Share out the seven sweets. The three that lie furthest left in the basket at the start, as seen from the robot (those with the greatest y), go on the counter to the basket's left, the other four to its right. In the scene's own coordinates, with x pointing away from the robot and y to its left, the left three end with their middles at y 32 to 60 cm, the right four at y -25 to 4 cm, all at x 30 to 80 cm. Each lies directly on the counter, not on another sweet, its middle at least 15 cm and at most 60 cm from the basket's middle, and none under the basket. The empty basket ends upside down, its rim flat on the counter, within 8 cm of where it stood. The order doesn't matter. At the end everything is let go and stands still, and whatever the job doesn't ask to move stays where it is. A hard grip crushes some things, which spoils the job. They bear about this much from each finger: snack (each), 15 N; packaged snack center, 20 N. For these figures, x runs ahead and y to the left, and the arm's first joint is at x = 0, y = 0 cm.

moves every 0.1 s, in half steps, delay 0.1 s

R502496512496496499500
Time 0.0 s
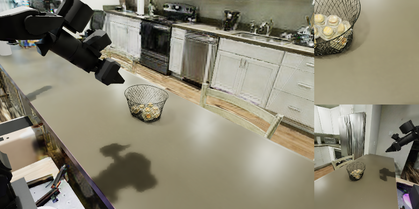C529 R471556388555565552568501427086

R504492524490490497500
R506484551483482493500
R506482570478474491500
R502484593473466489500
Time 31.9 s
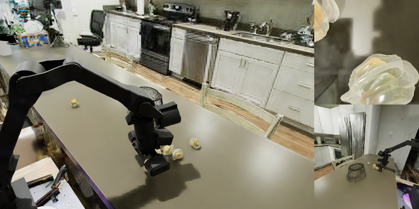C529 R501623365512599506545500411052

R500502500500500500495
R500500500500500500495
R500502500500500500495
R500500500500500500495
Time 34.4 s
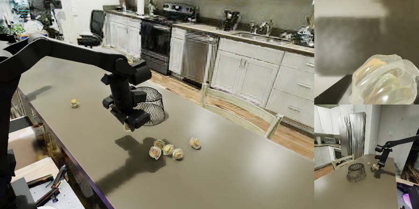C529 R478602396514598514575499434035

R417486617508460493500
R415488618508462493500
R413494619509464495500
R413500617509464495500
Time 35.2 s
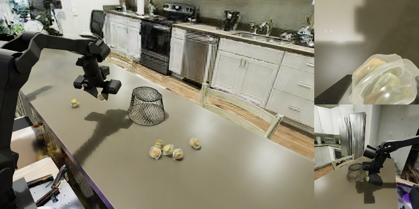C529 R442603445509594533598498480035

R419530612510476498500
R424536606510478498500
R437548591506484500500
R447552577504488499500
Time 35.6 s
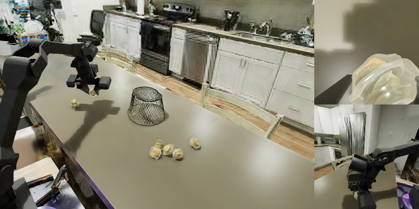C529 R428611465505592538600497493035

R469554556502492499500
R483552540
R492540526
R498530518
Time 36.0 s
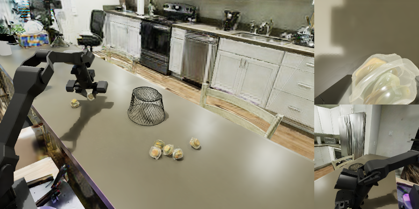C529 R425621472504592539600497496035

R501514508502500499520
R501504504502498499520
R500500500500500500510
hold
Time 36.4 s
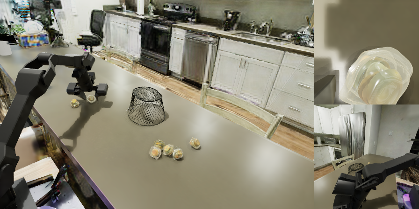C529 R425622473504592539600497496055

hold
hold
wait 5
R502486493
R503470486
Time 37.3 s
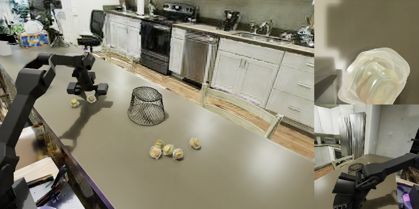C529 R425622473504592539600497496055

R519448465500504500500
R535434449498510501500
R565438427497524503500
R586448414496534508500
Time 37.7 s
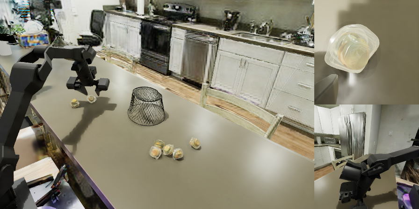C529 R434608461507592538599499485055

R600466406497544510500
R604474405497546510500
R604486405497548510500
R606494404497550510500
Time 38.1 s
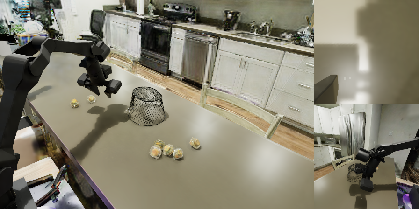C529 R452603445512593533591503458055

R608500404497552510500
R608502404497554510500
R607504402500554511500
R605504402500556511500
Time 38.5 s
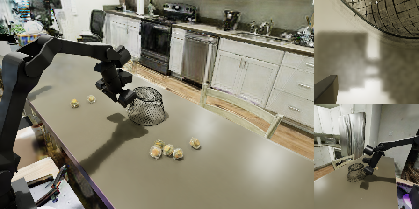C529 R473603425517595526569508428055

R605506402500556511500
R604506405499556509500
R605510402501554508500
R605512402501554508500
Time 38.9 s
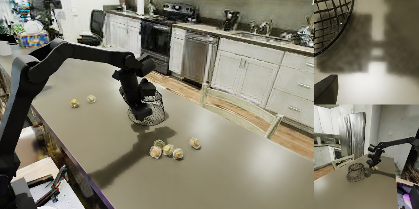C529 R496605403521596518531511405055

R605510402501554508500
R603510403501554508500
R592504414502542506500
R579502425501532504500
